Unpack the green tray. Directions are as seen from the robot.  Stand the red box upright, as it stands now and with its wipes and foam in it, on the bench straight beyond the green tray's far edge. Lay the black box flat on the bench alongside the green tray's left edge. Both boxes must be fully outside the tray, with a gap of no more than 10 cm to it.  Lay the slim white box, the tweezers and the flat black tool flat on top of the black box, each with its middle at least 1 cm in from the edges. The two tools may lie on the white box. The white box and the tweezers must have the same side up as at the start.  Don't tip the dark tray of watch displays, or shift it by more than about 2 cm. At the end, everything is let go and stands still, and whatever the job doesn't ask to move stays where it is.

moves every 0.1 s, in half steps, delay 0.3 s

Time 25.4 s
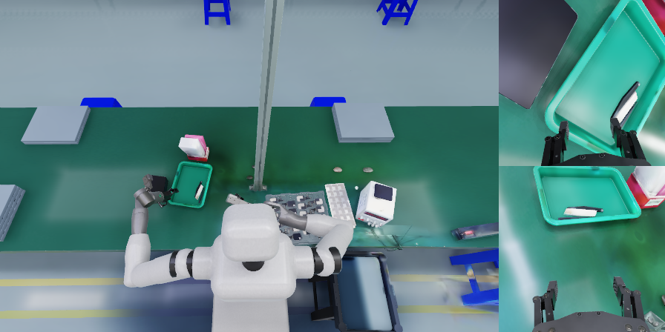C560 R477821376433560544536474590071e600775326 L408834394523589540580460544054e395776291

L608512524484550529500
L612512528484550527500e545492612
L610510528484552527500e551480615
L579506523487542523500
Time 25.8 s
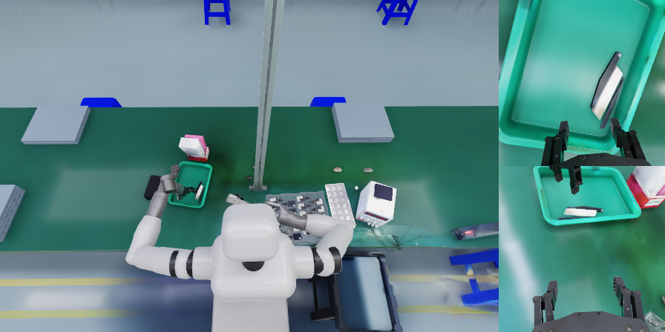C560 R477821376433560544536474590071e600775326 L428838397513597521597483516054e398773309

L565504520493530516500
L531502512497514510500
L512498505e503486516
L498496504e494490504
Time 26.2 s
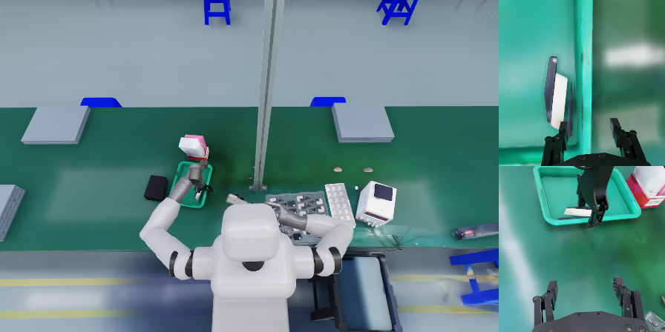C560 R477821376433560544536474590071e600775326 L445841401502600509599499488054e406772326

L498496502
hold
hold
hold
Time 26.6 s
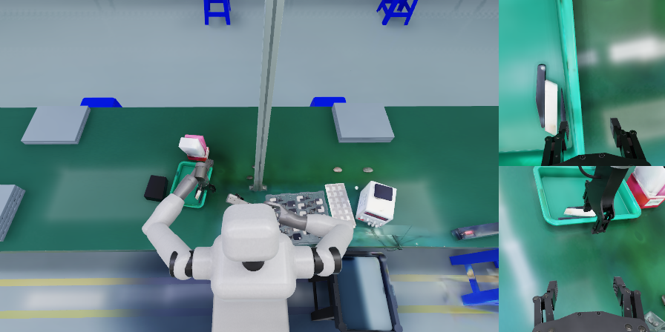C560 R477821376433560544536474590071e600775326 L447841402501600508599500486054e408770330

hold
L498518500
L496540498500498500500
L504544492
L510534491e494490504
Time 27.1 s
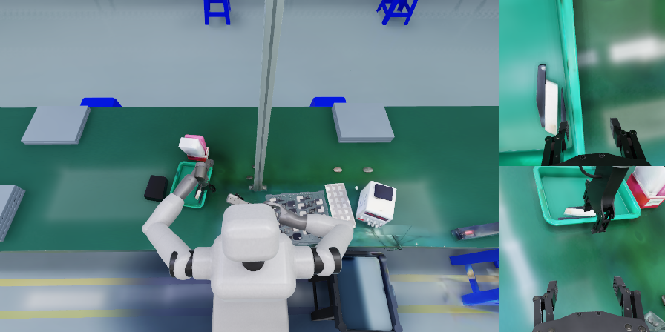C560 R477821376433560544536474590071e600775326 L446841403500600510599501486054e409771330

L514520495e489476513
L508510498
L506510498
L504514498
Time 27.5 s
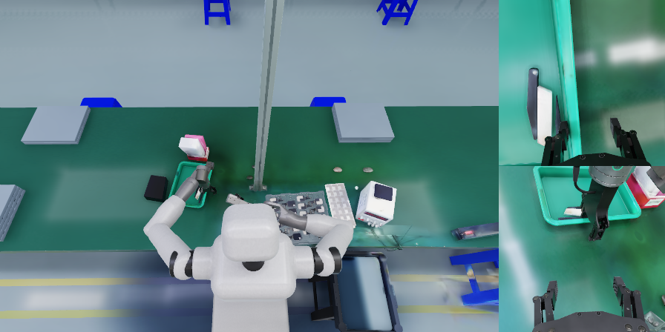C560 R477821376433560544536474590071e600775326 L448848402501600508599500487054e409772330

L504514498e491478511
L502512496e487470515
L484504501
L472502504
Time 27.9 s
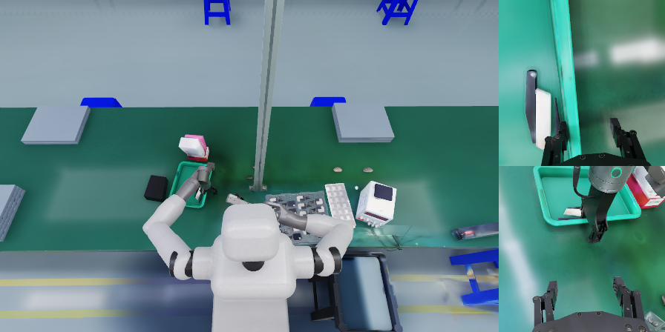C560 R477821376433560544536474590071e600775326 L449850401501600509599500487054e408769331

L466500504
L466500504e480470503
L482476503e476460507
L490450503
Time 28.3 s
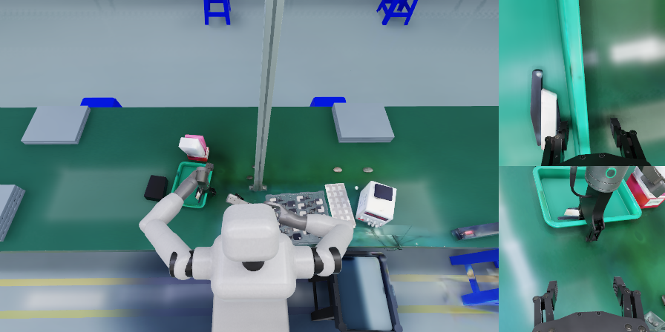C560 R477821376433560544536474590071e600775326 L445851402501600508599500486054e406765332

L481452511502508500500
L463472514502514500500
L465484510500510500500e484466503
L474492507500508500500e486464507
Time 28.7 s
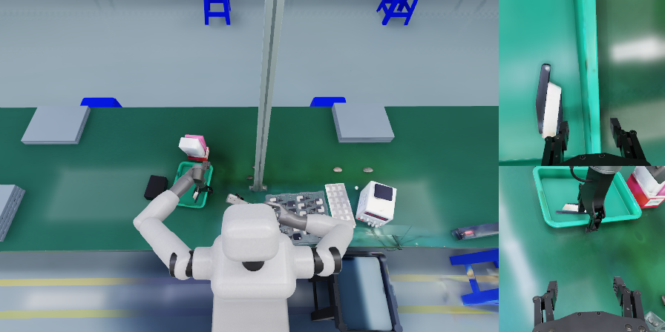C560 R477821376433560544536474590071e600775326 L441844402501600508599500484054e402759333

L469496510500508502500
L472500506500506500500
L478502503500504500500
L484500503500504500500e494472508
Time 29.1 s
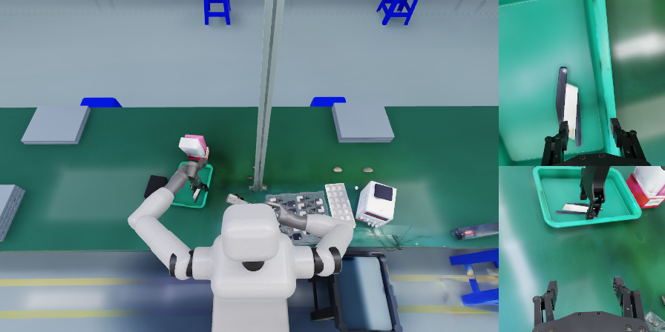C560 R477821376433560544536474590071e600775326 L436842404502600509597500478054e400755333

L486502503498504500500e495466512
L478498505500504502500
L480498505500504502500
L486500503
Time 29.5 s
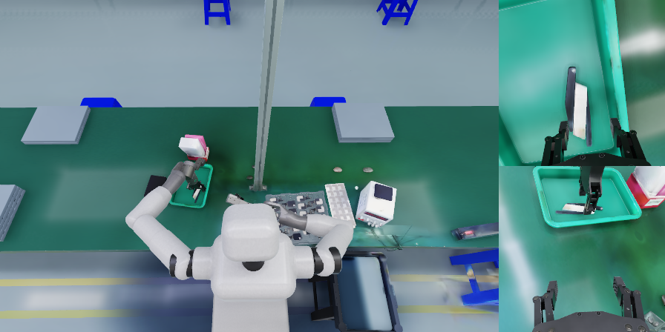C560 R477821376433560544536474590071e600775326 L432842405503600508596499474054e399752333

L494500500e498478508
Le498480506
L496500500
hold
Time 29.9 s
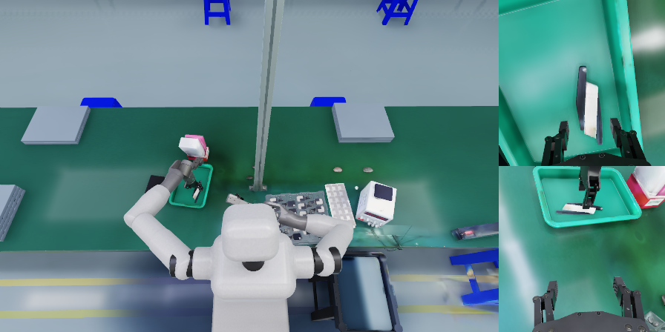C560 R477821376433560544536474590071e600775326 L430842406503600508596500472054e398749334

hold
hold
hold
hold
